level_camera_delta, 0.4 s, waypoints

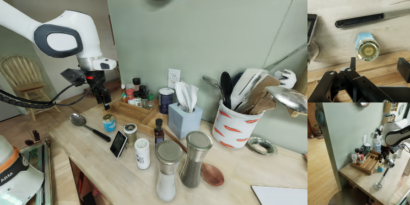R -242 281 463, -1 100 0, -72 -1 69, 70. Camera 424, -1 51 86, 100 3 0

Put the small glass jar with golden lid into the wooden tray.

R504516493500498499499
